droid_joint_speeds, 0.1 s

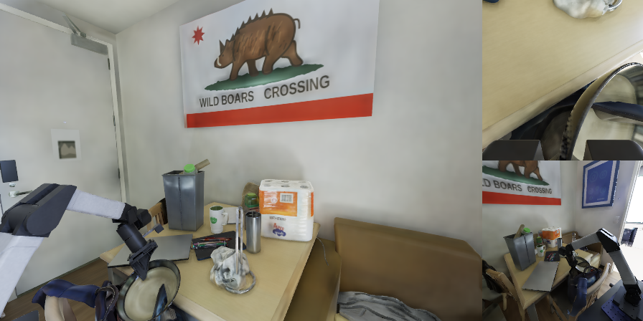R joints 17 122 90 -50 32 37, 397 54 76, 27 -47 -84, -42 -84 34, 8. Camera 70 -605 572, 82 56 -12, 56 -83 -1

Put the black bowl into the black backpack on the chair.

[-0.04, 0.03, -0.20, 0.16, -0.01, 0.17, 1.00]
